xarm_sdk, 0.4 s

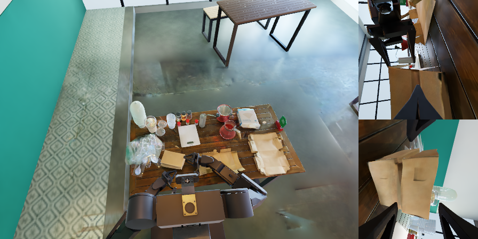R 354 -25 87, 29 93 -21, 6 20 98, 57. L 280 57 65, 62 -77 -18, -11 14 -98, 0. Camera -114 31 1298, 55 -2 -84, -8 -100 -2
right.set_servo_cartesian([353.5, -24.7, 87.4, 101.9, 0.1, 162.6])
right.set_gripper_position(485)
left.set_servo_cartesian([280.2, 57.1, 65.2, -100.1, -0.1, -141.3])
left.set_gripper_position(0)

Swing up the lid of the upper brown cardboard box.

right.set_servo_cartesian([353.6, -16.4, 83.0, 101.9, -0.1, 162.7])
right.set_gripper_position(494)
left.set_servo_cartesian([285.4, 48.4, 62.6, -100.1, -0.1, -141.5])
